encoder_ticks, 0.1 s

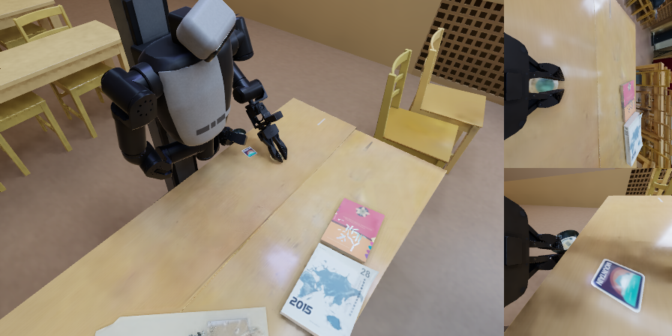R joints 8 -3 78 -88 -73 25 -38, -93 280 -30, -18 63 -75, 21 -72 -66, 6. L joints 64 22 8 -130 21 17 4, 200 292 11, 71 -8 -70, -11 -99 0, 20. Camera 720 -579 1017, -43 53 -73, 78 63 0
2138,2011,2940,1051,1217,2337,1614,6,2777,2297,2142,567,2287,2238,2089,20

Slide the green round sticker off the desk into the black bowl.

2136,2010,2943,1051,1215,2334,1613,0,2790,2298,2142,571,2282,2225,2084,20
